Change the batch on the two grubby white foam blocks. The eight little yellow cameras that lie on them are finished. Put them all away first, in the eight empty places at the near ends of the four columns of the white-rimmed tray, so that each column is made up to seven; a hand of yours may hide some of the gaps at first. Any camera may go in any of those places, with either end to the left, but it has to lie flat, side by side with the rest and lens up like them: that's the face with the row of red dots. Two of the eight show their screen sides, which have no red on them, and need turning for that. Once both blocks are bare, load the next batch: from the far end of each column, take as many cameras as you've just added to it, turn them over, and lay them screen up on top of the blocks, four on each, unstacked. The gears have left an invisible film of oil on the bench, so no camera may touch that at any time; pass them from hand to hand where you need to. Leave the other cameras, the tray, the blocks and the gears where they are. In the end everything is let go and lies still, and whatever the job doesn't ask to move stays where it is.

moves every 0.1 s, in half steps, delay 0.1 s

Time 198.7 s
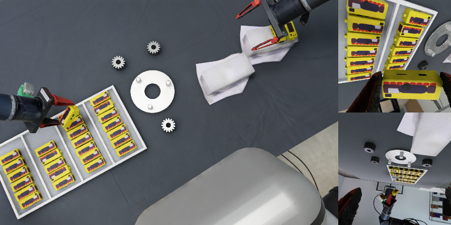C580 R549683334428565476544516412085 L435695283557582508555455571060

R422446464495484536500 L566428538502482464490
R422446464495484536500 L567428536502482464490
R420446463493484535500 L570426536502484464490
R421448461493484535500 L571428534501484462490
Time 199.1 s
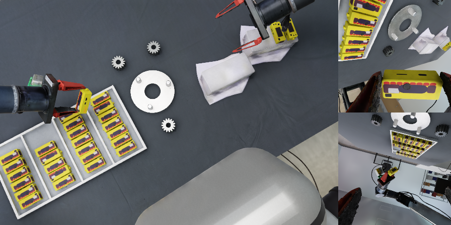C580 R536673329417546468547526416085 L446684289572567517534445576060

R420448463493484535500 L572428532501484462490
R422450464493484535500 L570430531500484463490
R421448466493486535500 L571432529500484463490
R421448466492486534500 L573432530500484463490
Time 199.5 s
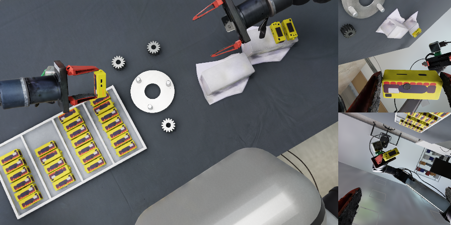C580 R519661321412520457548537421085 L461669297585544529506438578060

R422450464493484535500 L574432529500484463490
R422450464492484537500 L573436526500484461490
R423448462492482537500 L573436526500484461490
R421448461493482535500 L573438526499484462490
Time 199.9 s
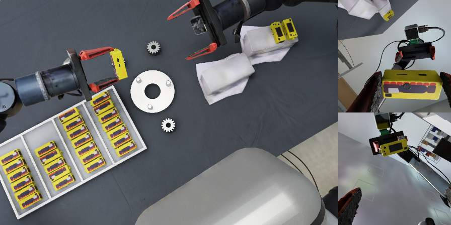C580 R505651315414496449544547423085 L474656304589521541479439576060

R437458468494484531500 L559452518498488467490
R455470474494486527500 L545466510498490471490
R477486487495492516500 L523484504498494483490
R490496497497496505500 L511496497498500492490
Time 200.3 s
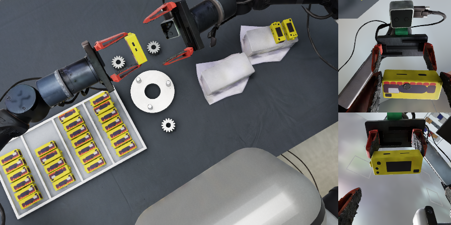C580 R494644310422478441541554426085 L483648308587503549460445573060

L503496499
L501496498
L501496498
L500496500
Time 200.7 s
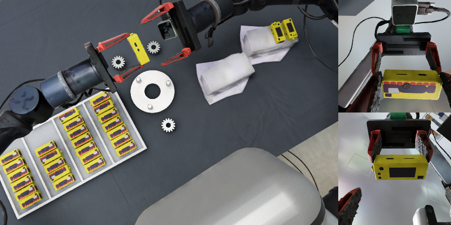C580 R493644310423477441541554426085 L484648308587501550459446574060

hold
hold
hold
R484500495
R454502483
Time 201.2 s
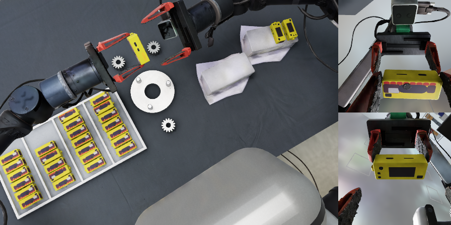C580 R493644310423477441541554426085 L484647308587501550459447574060

R441504475501498503500
R459502479
R484502491
hold
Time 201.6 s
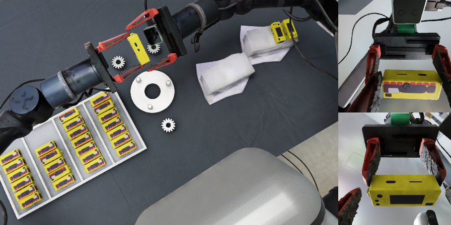C580 R486644306424476439541554427085 L484647308587501549459447574060

hold
hold
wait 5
R500500500500500500461
R500500500500500500461
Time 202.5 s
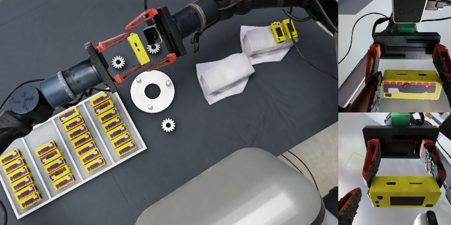C580 R486644306424476440541554427080 L484647308587501549459447574060

R500500500500500500473
R500500500500500500487
R500500500500500500487
R500500500500500500487
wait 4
L500500500502500501528
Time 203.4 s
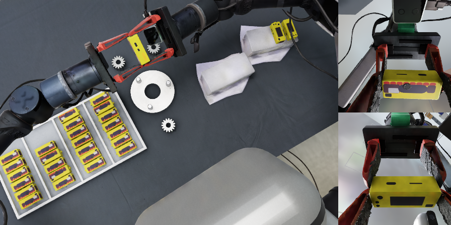C580 R486644306424476440541554427060 L484647308587501549459447574060

L500500500502500501528
L498500499500500500520
hold
R509498505 L490500494
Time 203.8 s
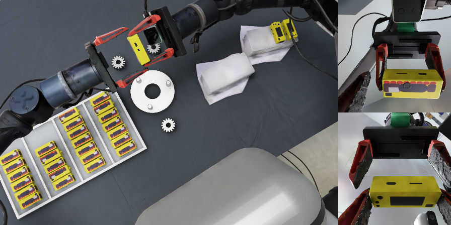C580 R486644307424476440541554427060 L484647308587501549459446574086

R517498510 L483500490
R523496513500504488490 L475496488498504511500
R523494513501508478490 L470494487499508522500
R524484511505512471490 L470482492503512534500
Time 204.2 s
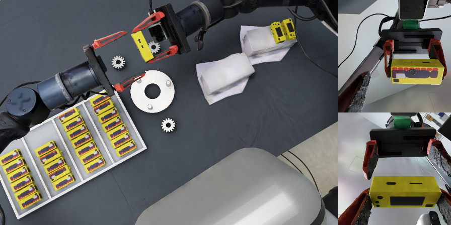C580 R488645309421480442542551425060 L483648306589505546463447576086

R524472511507514467490 L468474495506514538500
R526470511508514466490 L468470495505516540500
R526470511508514466490 L471470495505516540500
R524470511508514466490 L475468495505518540500
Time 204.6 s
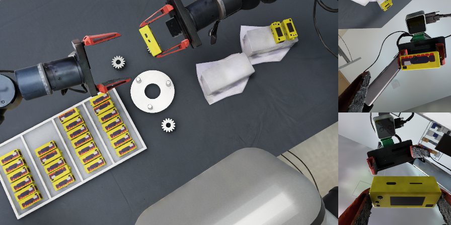C580 R492643311414502450547540421060 L478646303590526536486441579086

R524468511510514467490 L478468494505518540500
R522468510511512465490 L479468497505518540500
R522470510511512465490 L480470495505518540500
R516474505510510471490 L485474498503514534500
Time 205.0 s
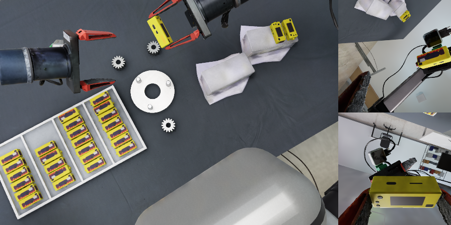C580 R496639314413528459548529417060 L473642300584549524513440579086

R512480500510508475490 L491478499503512532500
R506488497506504485490 L496486502503508518500
R501490494 L500490504503504506500
R500496493 L498498503
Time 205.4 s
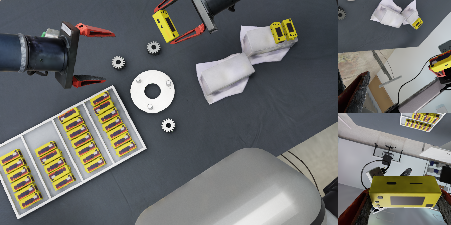C580 R498636315416541465547525416060 L472639299576562519528442577086

R501498494 L498500503
R501498494
R500498496
R499498497
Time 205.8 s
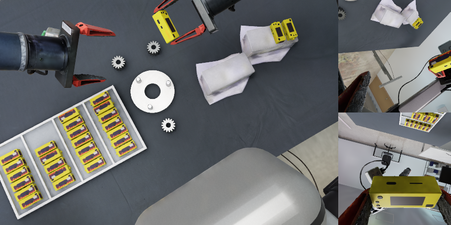C580 R498636315416542465548525416060 L472639300576562519528442577086

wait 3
R509516508502500497490
R537562535505506484490
R579624571506516466490
R630680603506526450490
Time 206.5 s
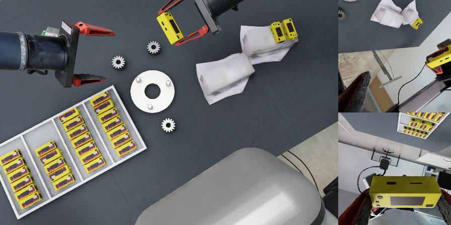C580 R502643318419549467549525417060 L472639300576562519528442577086

R680712613507532437490
R723720606505534427490
R650634561503524455490
R659616545500524456490
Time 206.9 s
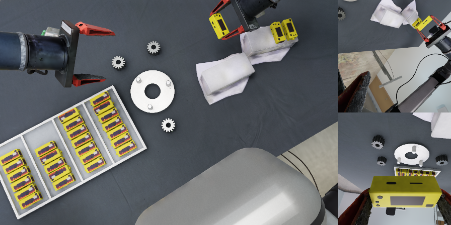C580 R535681337442580484541512410060 L472639300576562519528442577086

R689622540502524445490
R714624534500526440490
R653574519500520461490
R567532504498508483490
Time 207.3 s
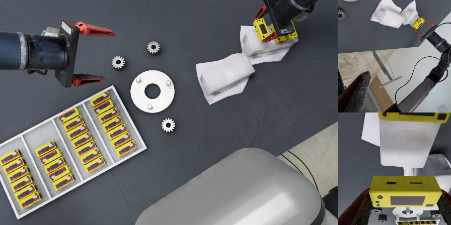C580 R568701344471595492530501405060 L472639300576562519528442577086

R514510499
R503504499
R502504501
R502504501
R502504501
hold
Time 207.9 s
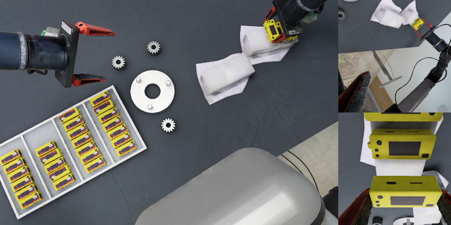C580 R573703344474596492528500404060 L472639300576562519528442577086

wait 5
L496506500501500503500
L481526496502502508500
L465556489504504514500
L448586482502506520500
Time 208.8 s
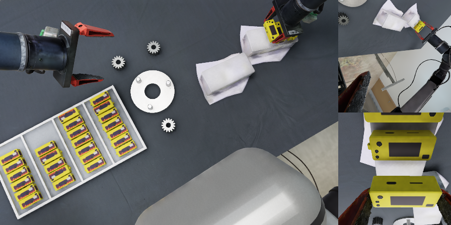C580 R573704344475596492528500404060 L470641300573565520532442575086

L429616471501506526500
L417634464501508531500
L407646453500512532500
L397654443498512536500
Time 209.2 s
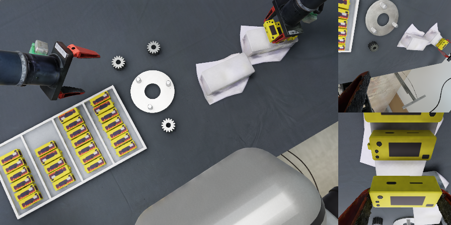C580 R573704344475596492528500404060 L456662296559579518549447569086

L394658432496514539500
L392656424493516540500
L393648417491516539500
L396636412491516536500
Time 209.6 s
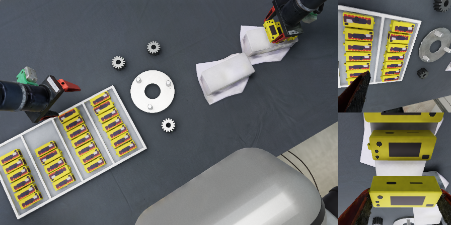C580 R573704344475596492528500404060 L435689286534593513571466562086

L402622409490516533500
L413608411488514532500
L425590418488512528500
L443572428490510522500
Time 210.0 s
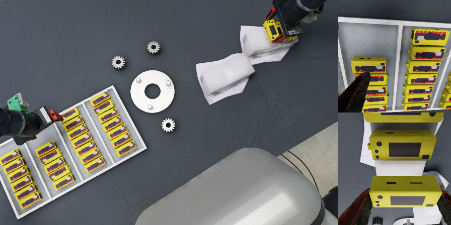C580 R573704344475596492528500404060 L415710272510599506584488554086

L455554442491508516500
L476536458492504509500
L491518476
L501510487
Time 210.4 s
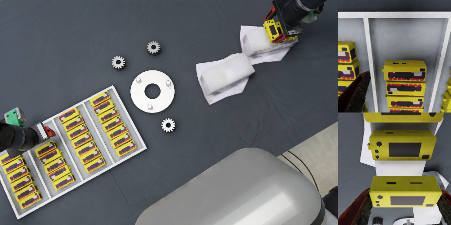C580 R573704344475596492528500404060 L407718264499600501587500550086

L502506489
L502506489
L502506489
L501506491
L501506494
